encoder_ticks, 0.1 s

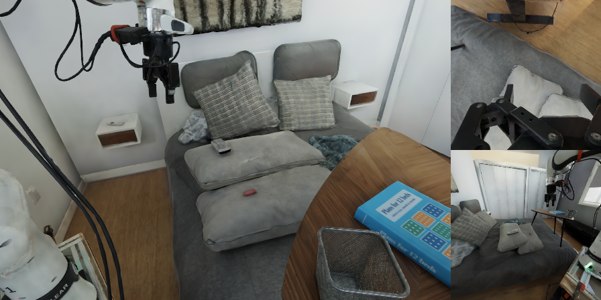R joints 0 -16 10 -114 3 87 8, 410 92 177, -17 -3 -98, -5 100 -2, 88. Camera 133 -516 393, 54 66 -52, 75 -66 -6
2051,1864,2163,755,2085,3033,2136,88

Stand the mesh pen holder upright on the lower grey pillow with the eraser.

1960,1897,2107,744,2050,3143,2144,88
